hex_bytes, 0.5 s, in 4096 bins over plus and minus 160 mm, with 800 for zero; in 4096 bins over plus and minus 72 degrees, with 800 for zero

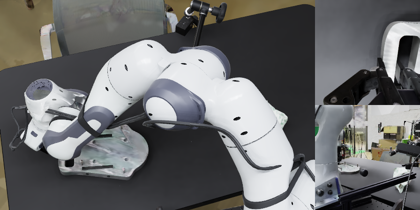R -293 1226 660, -1 100 0, 99 1 10, 22. Camera 1251, 0 82 57, 100 0 0

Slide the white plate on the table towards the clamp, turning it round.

8FE8667FE7FD7FA8EAFF1
